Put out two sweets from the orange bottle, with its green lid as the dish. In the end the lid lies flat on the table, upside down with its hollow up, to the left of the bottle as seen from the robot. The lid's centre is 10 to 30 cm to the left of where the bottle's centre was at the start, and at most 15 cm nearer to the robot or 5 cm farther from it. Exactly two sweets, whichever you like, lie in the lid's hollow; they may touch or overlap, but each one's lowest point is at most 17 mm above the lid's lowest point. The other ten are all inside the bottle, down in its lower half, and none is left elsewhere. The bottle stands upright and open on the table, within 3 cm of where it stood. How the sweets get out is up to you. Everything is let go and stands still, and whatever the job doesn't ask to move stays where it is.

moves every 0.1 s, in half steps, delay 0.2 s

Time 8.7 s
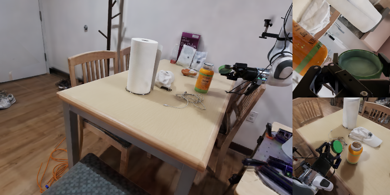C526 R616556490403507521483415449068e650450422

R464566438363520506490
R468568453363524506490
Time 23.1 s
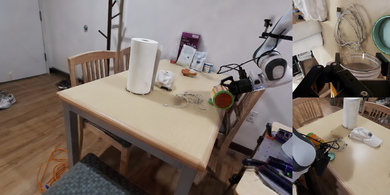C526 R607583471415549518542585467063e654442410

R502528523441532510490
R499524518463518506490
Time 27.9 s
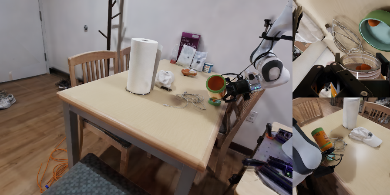C526 R608586475415550518526568431063e651445414

R505398462613434477490
R513372456620430474490
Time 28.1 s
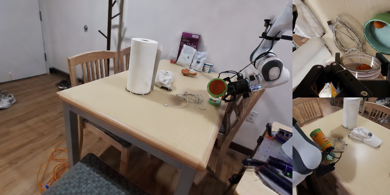C526 R607585475415550518536579451063e652444413

R518356451624430475490
R525376451626428476490
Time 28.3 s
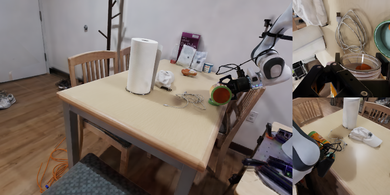C526 R607579474415551517548586482063e658441407

R532402449625428478490
R527440456590450484490
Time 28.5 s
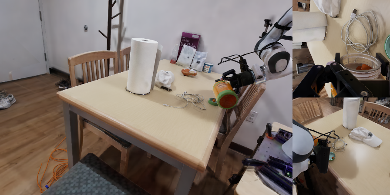C526 R608572473416551516553585508063e664438400

R523470465555470491490
R506522479491506502490
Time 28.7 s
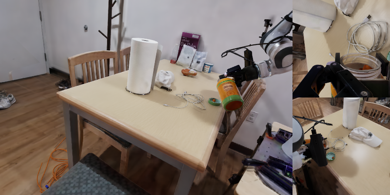C526 R610563471415550517552572546063e673436390

R493568490443532509490
R485604502408552515490
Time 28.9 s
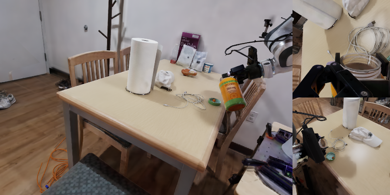C526 R610562470415549518551569552063e675436388

R480628511390560520490
R485628525382562520490
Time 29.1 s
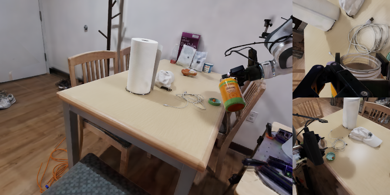C526 R610565469415548519552577537063e673436390

R492620535379564521490
R495590538377564521490
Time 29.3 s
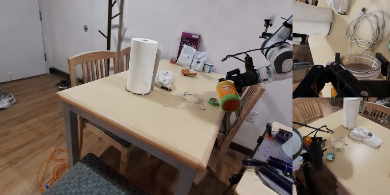C526 R608574469414548520548588497063e663438401

R498564537377566521490
R499536527415546515490
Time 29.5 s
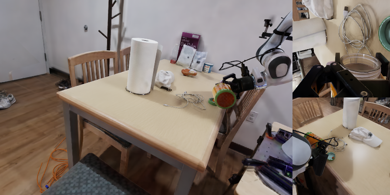C526 R608580471415548519542586471063e657441407

R499514518450528508490
R500504508477514506490
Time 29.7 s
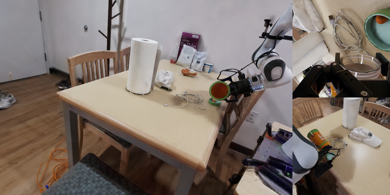C526 R608586474415550518529571436063e651444413

R501498504491508504490
R502496501495504503490
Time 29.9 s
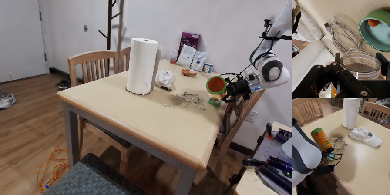C526 R607587475416551517526567431063e650445414

hold
hold
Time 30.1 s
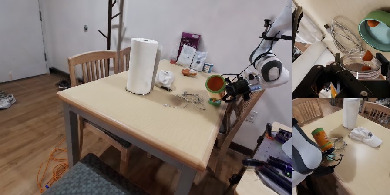C526 R607587475415550518524566429063e650445415

hold
hold
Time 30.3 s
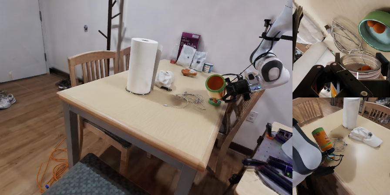C526 R608587476415550518523565428063e650445415

hold
R499496496509494498490
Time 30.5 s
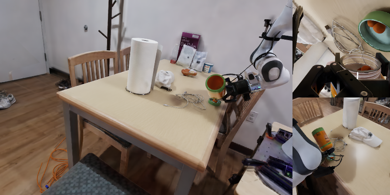C526 R608587476415550518523565428063e650445415

R500494494516490496490
R501490490538476492490
R500486485556466487490
R502472480571458485490
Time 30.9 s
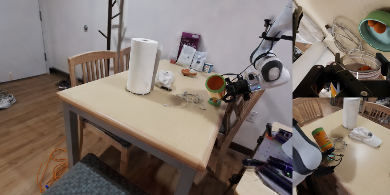C526 R607587475415550518526568432063e650445415

R501456473578452483490
R503434474581454488490
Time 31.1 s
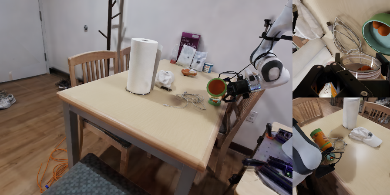C526 R607586475415550518531575441063e651445414

R507416477581458492490
R507404481582462499490
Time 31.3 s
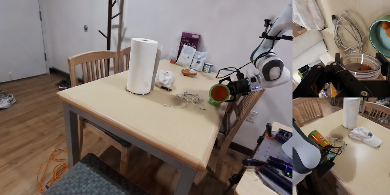C526 R607583474414549517541584465063e653443412

R507398483580464502490
R507398492580466504490
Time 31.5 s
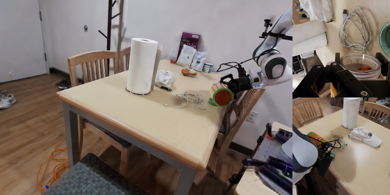C526 R607579474413546517543588481063e656442409

R505398497581468507490
R502402515581470509490
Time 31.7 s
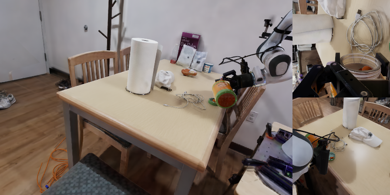C526 R607571474411542518543590507063e662439404

R499408531579472508490
R498418551577476506490
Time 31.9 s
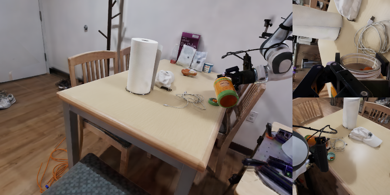C526 R607563476409536519540588527063e665438400

R495426569577478506490
R493438583576480505490
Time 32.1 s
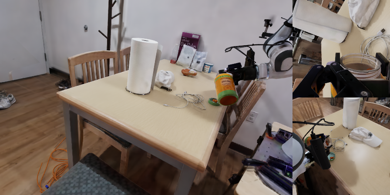C526 R606557479407530520536582545063e667437399

R492452593574480503490
R493472604573484500490
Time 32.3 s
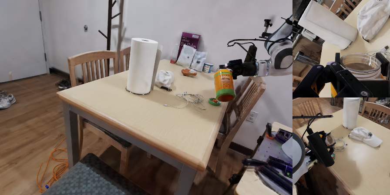C526 R606552483405525521532575557063e667437399

R490486614575486501490
R487500617575488501490
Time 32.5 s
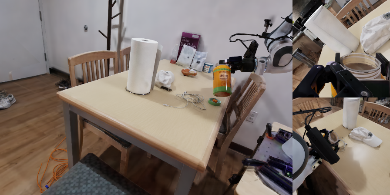C526 R605546489404519520528564572063e666438402

R487510617577490501490
R485528610575492501490
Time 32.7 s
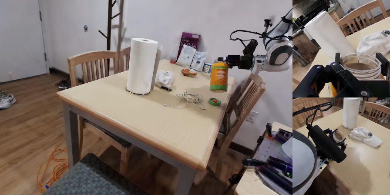C526 R604543496403514521525550583063e662440407

R485542604575494501490
R485564587562494501490
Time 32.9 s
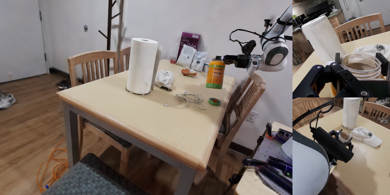C526 R604541504403509521523534591063e658443414

R487578573552496500490
R490582555534496499490
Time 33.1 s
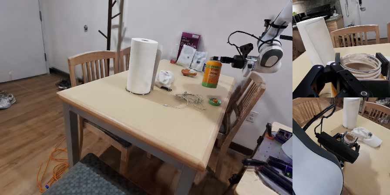C526 R603543511402504521522518596063e653448421

R492578543521498498490
R492560529513498498490
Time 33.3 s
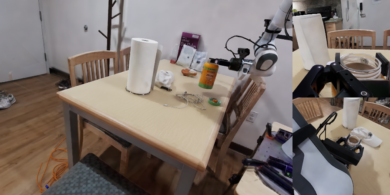C526 R602549516402501521521506598063e649455429

R494544521509498498490
R494526515508500500490
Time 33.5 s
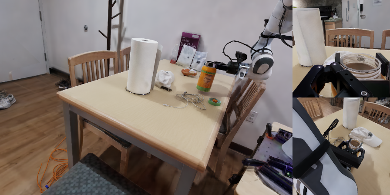C526 R602554518402501521521503598063e648459433

R497516512506500500490
R497510510506500500490
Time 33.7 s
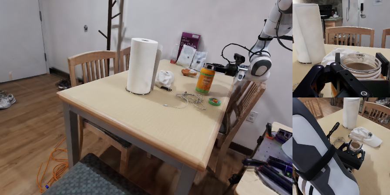C526 R602556519402501520520503598063e647461435

R498510508
R498510508
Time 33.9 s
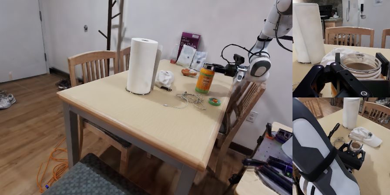C526 R602556519402500520520503598063e647462436

R496510505
R496510505
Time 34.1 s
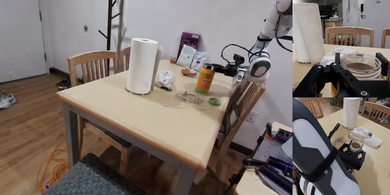C526 R602557519402500520520502598063e647462436

R497510503
R499508502e507502504
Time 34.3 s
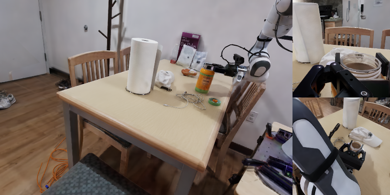C526 R601557519402500520520501598063e646462436

R501508502e507500504
R502508501
